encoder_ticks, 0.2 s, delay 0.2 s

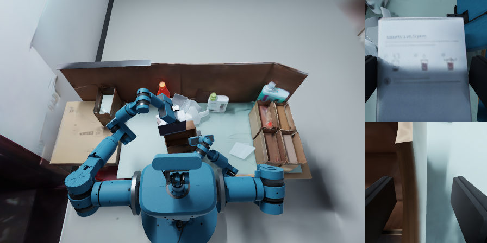R joints 121 -106 35 111 -3 -123 -135, 392 -132 133, 45 8 -89, 18 -98 0, 44. L joints -148 -102 141 -105 -55 107 -9, 440 1 357, 8 -50 -86, -99 -17 1, 72. Camera -166 -8 1396, 48 -2 -88, -3 -100 1
3430,845,2446,3310,2014,653,516,44,360,888,3651,854,1427,3267,1946,72

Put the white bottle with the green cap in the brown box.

3508,832,2461,3298,2077,610,545,72,378,1051,3544,795,1335,3297,2039,33
